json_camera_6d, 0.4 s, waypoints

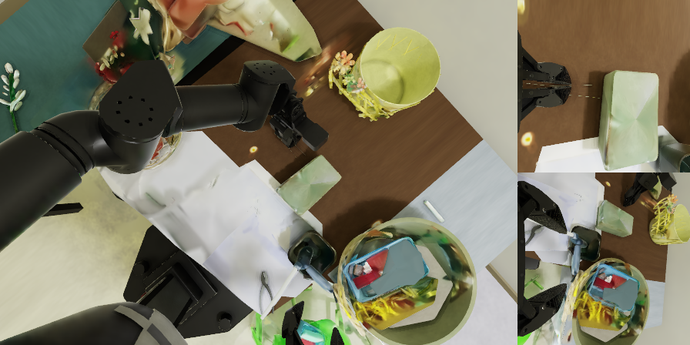R 142 328 621, 34 -40 85, 78 63 -2, 92. L 110 -93 829, 24 32 92, -74 67 -4, 2. Camera 840, 0 -7 -100
{"right": {"position": [0.142, 0.328, 0.621], "rotation": [0.524, -0.666, -0.530, 0.780, 0.626, -0.016], "gripper": 0.092}, "left": {"position": [0.110, -0.093, 0.829], "rotation": [0.632, 0.666, -0.395, -0.737, 0.675, -0.042], "gripper": 0.002}}

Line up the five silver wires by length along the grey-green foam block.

{"right": {"position": [0.142, 0.328, 0.621], "rotation": [0.524, -0.666, -0.530, 0.780, 0.626, -0.016], "gripper": 0.092}, "left": {"position": [0.109, -0.090, 0.832], "rotation": [0.631, 0.668, -0.395, -0.740, 0.671, -0.046], "gripper": 0.000}}
